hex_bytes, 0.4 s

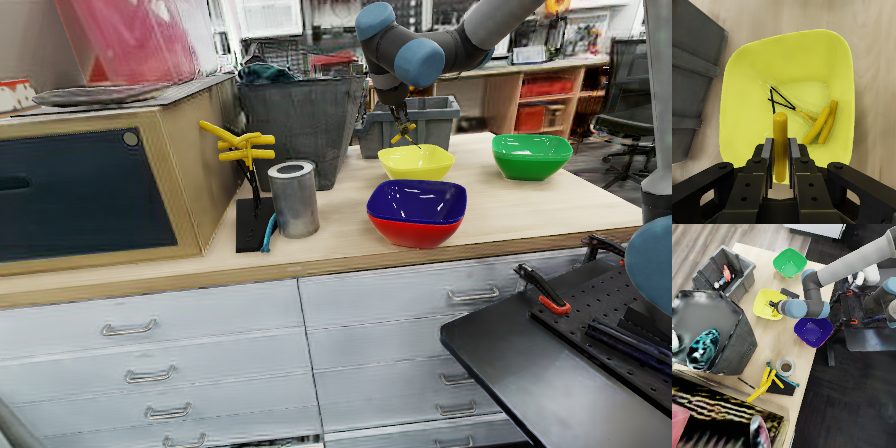R 157 212 875, 29 83 48, 15 46 -88, 10. Camera 397, -4 48 87, 100 8 0

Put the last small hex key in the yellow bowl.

8488208F3839844785FFB
